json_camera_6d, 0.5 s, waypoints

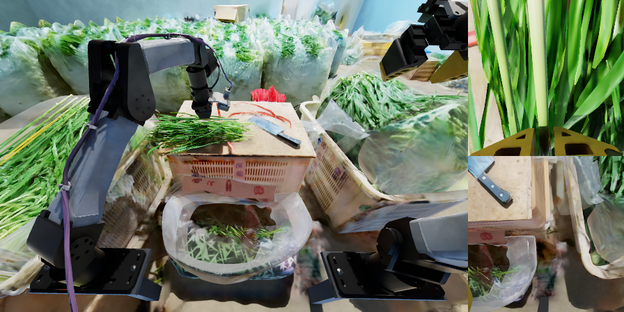R 356 -160 322, -1 31 95, 100 3 0, 93. L -108 -155 644, 6 59 80, 1 80 -59, 7. Camera 801, 1 -72 -69
{"right": {"position": [0.356, -0.160, 0.322], "rotation": [0.028, -0.952, 0.306, 1.000, 0.030, 0.000], "gripper": 0.093}, "left": {"position": [-0.108, -0.155, 0.644], "rotation": [0.998, -0.039, -0.040, 0.008, 0.805, -0.594], "gripper": 0.007}}

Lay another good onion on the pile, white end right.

{"right": {"position": [0.356, -0.160, 0.322], "rotation": [0.028, -0.951, 0.307, 1.000, 0.030, 0.001], "gripper": 0.093}, "left": {"position": [-0.097, -0.154, 0.659], "rotation": [0.998, -0.044, -0.045, 0.011, 0.825, -0.565], "gripper": 0.004}}
